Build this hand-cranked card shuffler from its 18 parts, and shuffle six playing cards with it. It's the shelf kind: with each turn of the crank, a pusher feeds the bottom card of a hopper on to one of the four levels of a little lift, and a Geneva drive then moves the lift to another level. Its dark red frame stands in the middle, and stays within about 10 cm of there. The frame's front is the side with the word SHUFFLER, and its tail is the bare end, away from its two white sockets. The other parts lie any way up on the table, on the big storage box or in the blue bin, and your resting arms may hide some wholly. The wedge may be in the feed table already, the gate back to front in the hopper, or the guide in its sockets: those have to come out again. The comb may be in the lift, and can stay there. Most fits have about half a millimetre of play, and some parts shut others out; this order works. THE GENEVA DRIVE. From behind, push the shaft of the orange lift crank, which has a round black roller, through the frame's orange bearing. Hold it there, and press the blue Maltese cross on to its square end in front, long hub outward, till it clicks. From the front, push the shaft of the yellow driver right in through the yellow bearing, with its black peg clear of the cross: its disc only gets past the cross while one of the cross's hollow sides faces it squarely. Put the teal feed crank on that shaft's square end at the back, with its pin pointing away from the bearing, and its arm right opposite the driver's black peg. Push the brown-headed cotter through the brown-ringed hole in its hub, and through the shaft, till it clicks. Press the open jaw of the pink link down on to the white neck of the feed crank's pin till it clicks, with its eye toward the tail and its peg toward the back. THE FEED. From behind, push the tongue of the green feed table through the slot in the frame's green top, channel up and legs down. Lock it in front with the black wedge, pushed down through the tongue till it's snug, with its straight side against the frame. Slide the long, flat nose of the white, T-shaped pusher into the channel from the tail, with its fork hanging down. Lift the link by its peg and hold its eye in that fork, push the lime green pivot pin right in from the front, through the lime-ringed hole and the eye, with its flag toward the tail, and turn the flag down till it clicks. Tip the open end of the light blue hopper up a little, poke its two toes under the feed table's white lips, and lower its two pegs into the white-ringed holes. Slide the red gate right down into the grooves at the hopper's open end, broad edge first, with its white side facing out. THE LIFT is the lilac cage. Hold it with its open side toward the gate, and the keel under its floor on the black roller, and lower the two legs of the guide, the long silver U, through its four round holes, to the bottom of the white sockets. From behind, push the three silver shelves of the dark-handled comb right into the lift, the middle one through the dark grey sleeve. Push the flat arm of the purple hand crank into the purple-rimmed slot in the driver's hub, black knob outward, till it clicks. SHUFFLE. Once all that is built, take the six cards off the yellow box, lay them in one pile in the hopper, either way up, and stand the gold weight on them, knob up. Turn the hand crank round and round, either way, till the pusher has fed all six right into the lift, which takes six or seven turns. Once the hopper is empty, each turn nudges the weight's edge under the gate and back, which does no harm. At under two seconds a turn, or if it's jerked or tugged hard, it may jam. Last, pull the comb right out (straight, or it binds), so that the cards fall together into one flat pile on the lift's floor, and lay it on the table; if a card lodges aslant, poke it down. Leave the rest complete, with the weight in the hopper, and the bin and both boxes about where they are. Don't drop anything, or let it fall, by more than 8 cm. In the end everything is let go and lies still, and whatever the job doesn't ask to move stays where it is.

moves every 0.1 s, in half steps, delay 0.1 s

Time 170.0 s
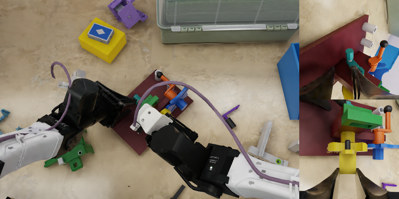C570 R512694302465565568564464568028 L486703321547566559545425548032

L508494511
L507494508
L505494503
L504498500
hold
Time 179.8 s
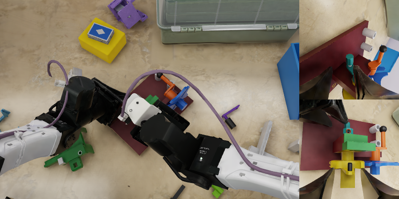C570 R505689306461562569564465568048 L483703323545566560544425549040

R526538494492502489500 L461456497502504501500
R526538494492502489500 L462458498502504501530
R526538494492502489500 L468460501503502499530
R524538493492502489500 L482474500502504501521
R524538493494502490500 L489484499
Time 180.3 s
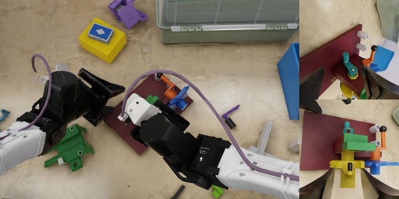C570 R505689306461562569564465568048 L477697324545565561544424548070

R526538494492504489500 L494486499
R526538494492504489500 L496484503
R526538494492504489500 L495482504
R526538494492502489500 L495482504
R526538494492502489500 L497480505
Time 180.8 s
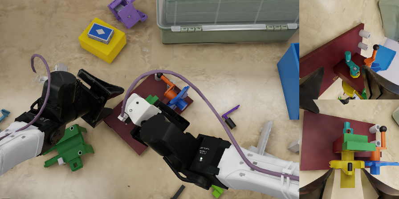C570 R505689306461562569564465568048 L476697323545566560545425549070

R526538494494502490500 L499482506
R526538494492502489500 L501490503
R526538494492504489500
R526538494492502489500
R526538494492502489500
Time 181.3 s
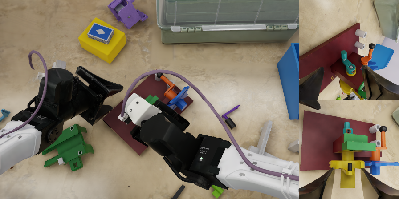C570 R505689306461562569564465568048 L476695324546565561545424547070

R524538493494502490500
R526538494492502489500
R512516495496502495500 L494498499
R499494497502500501500 L488492498497500501500
R500492496 L468474501497498505500
R500492496 L449456507495498509500
R508478481499502497500 L427422518500494513500
R512462468497502496500 L412404521498490517500
